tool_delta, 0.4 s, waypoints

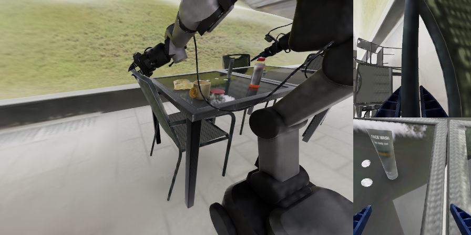R 593 104 1032, -51 58 64, 79 3 61, 102. L -243 118 704, -86 43 28, 49 85 21, 21. Camera 249, -1 49 87, 100 2 0

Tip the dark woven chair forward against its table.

L504490501502501500479
